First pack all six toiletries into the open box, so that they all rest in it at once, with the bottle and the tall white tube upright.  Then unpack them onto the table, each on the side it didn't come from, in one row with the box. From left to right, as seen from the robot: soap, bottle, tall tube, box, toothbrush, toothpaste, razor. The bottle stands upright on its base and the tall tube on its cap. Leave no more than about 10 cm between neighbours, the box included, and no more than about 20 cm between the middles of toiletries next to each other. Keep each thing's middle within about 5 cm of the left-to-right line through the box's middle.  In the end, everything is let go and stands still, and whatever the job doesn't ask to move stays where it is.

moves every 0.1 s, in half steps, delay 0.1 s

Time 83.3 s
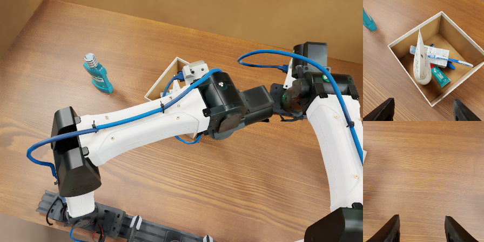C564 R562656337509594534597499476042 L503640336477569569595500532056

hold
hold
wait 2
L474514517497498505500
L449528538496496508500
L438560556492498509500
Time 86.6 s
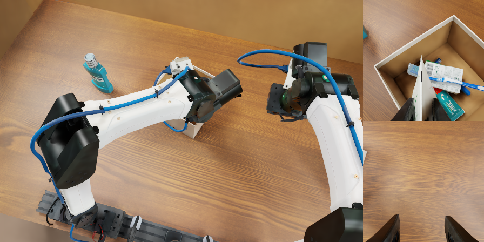C564 R562656337509594534597499476042 L495658353475568568594501534019

L509422516512498492490
L514416518511498494490
L521416525513498496490
L518420522512498498490
L512420519511498501490
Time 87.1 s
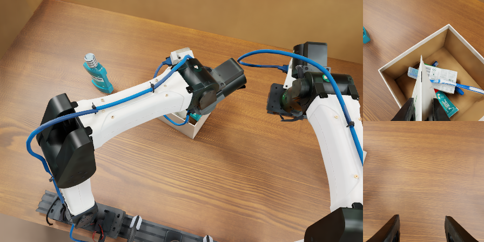C564 R562656337509594534597499476042 L496649354475570567594502534019

R487498506501512502490 L509402520515500501490
R477498512499524503490 L506388523518502503490
R461498521499540509495 L480380528521512512490
R449496529502550512500 L452378532522520522490
R436494536501562516500 L412390545521536537490
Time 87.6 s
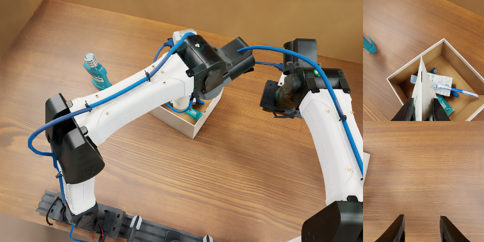C564 R557657339509595530593503464032 L496637356474568568595506530019

R426492537502570520500 L383384555520548542490
R417492542503576522500 L369412562521560537490
R414494540503578522500 L373456562514568536490
R413494543506578523500 L402522553502574518490
R413496543507578523500 L433572545490580503490
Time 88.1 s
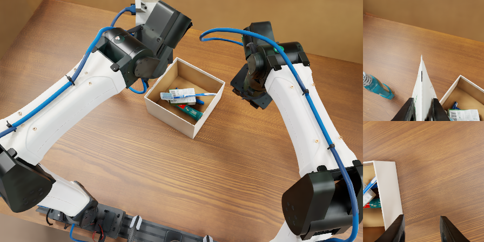C564 R538656346507597525571513431032 L471626372490556582599511505019

R412496541507578523500 L458610539479576492490
R412498541509578522500 L474622536474570483490
R412502541511576520500 L482580523482548485490
R414504539511576520500 L484540516492526488490
R419512535510568518500 L504502505502516493490
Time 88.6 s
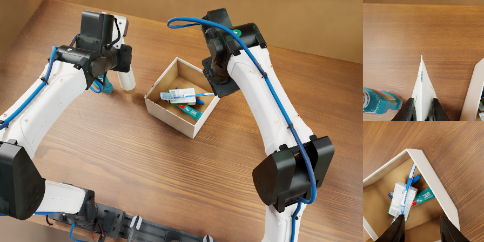C564 R517656355503596526529524407032 L455651378513571569598503479019

R424518533509560516500 L513480508508512493490
R454538521501546508500 L517476507509510495490
R480558515494534502500 L513478508510508497490
R497544509497518499500 L511476509510506497490
R501520510503504497500 L509478510510506497490
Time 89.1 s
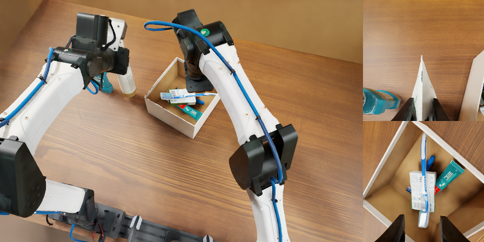C564 R508663359503597525507525403032 L456651378516571569597502476019

R502504506505500496500 L508480506508504498490
R506502498 L506482504506502498490
R505498496 L503486503
R505496496 L503486503
R505496496 L503486503
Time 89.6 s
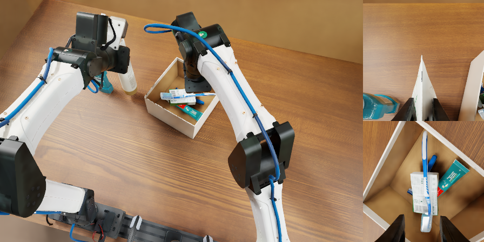C564 R508665360503596527506526404032 L457650379517569570597501475019

R505496496 L503488501
R505494496 L503488501
R501490497 L503488501
R499486498 L503488501
R497482499 L501490502
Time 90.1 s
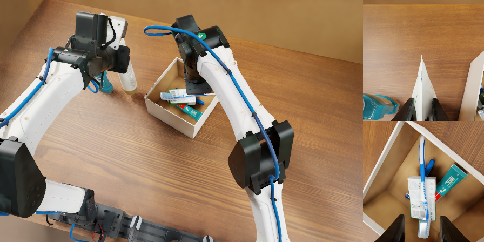C564 R509666360505596526506526404032 L457649379517569570597501475019

R497486499 L501492502
R497492499 L501494502
L501494502
R500504500 L499494503
R500504500 L499494503
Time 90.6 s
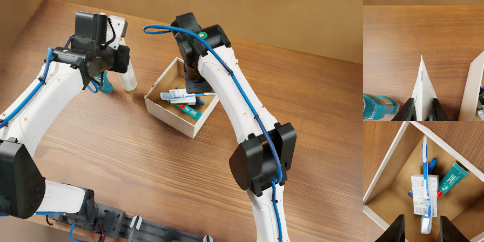C564 R509664360505596528507527404032 L457649379517569571597501475019

L501496502
hold
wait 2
R509536516497500499500 L494520500
R520568529492500496500 L489540499498502501490
R521606537491500497500 L492560494
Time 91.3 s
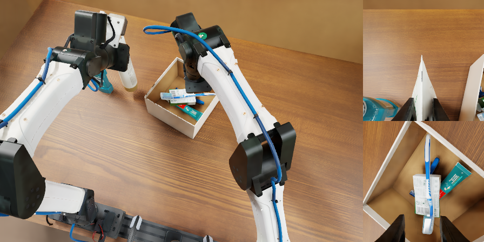C564 R508665361504595530507529405032 L457646381518565574597501475019

R517642545488500495500 L488586483488502502490
R514648525485502494500 L492586482486502502490
R511636503484502497500 L493576483487502504490
R509602495489502497500 L494566487489502504490
R508578498491502499500 L494562489489502504490
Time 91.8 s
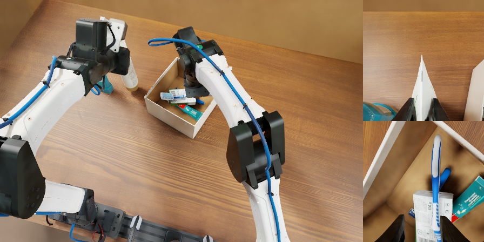C564 R509684367505595529508529405032 L456652381519564575597501475019

R496556495494500500500 L494560487487502504490
R483542493496500501500 L493560485487502504490
R489536493 L493560485487502504490
R492528494 L493558483485500505490
R496526495494502502500 L493556483485502505490
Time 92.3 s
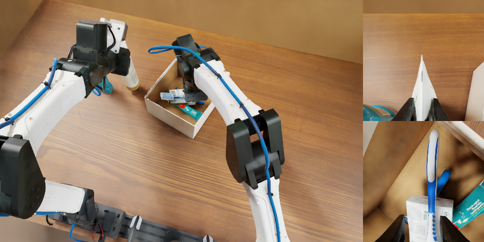C564 R508687368505595530508530405032 L456653381519563575597501475019

R498526494494502502500 L494548487487500504490
R498526494494502502500 L495534491490500503490
R499524496494502502500 L498518494
R499520496 L499506498
R497520497
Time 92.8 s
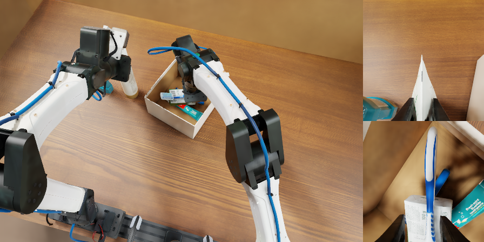C564 R508688367504595530508529405032 L456659380518567572597502475019

R499516498
R499510498
hold
hold
hold
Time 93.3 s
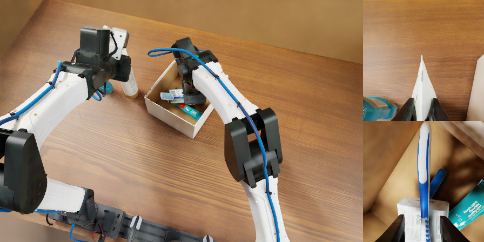C564 R508691367504596528507527404032 L456659380518568572597502475019

R503502501499500498492
R503506501499500498492
R501506504500500500488
R501504504502500499491
R501502504502500499495 L499500498499500498524
L499500498500500500524
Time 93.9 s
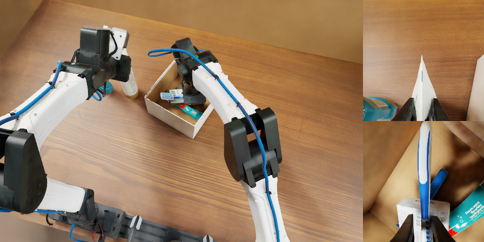C564 R507691367504596528507528404017 L456659380518568572597502475026

R504502499499500498484 L500500500500500500517
R504500499499500498484
R504500499499500498493 L496500482496500499500
R504500499499500498493 L491500465494500500500
R487478504503500501493 L488486458
